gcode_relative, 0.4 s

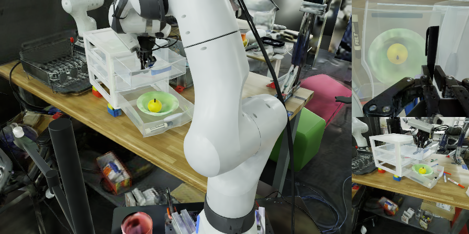R 680 197 247, 21 9 -97, 86 45 22, 10. Camera -531 169 793, 84 -7 -54, -8 -100 0

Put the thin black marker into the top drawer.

G91 G1 X-0.4 Y0.2 Z-0.1 A-0.2 B0.3 C0.0 S0.0
